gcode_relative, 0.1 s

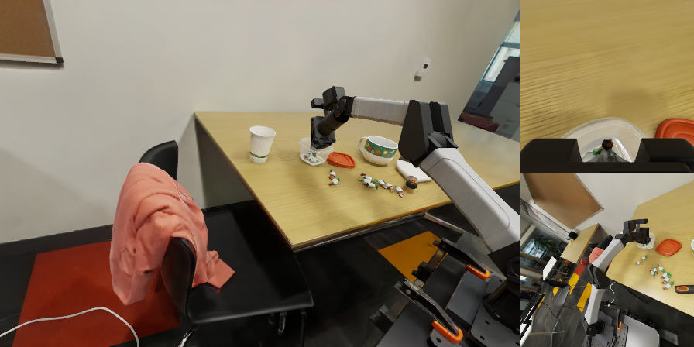R 613 -236 44, 60 -33 -73, -48 -88 0, 16. Camera 125 531 410, 60 -62 -50, -64 -75 16

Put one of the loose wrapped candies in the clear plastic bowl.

G91 G1 X0.0 Y0.0 Z0.0 A0.0 B0.2 C-0.2 S29.3
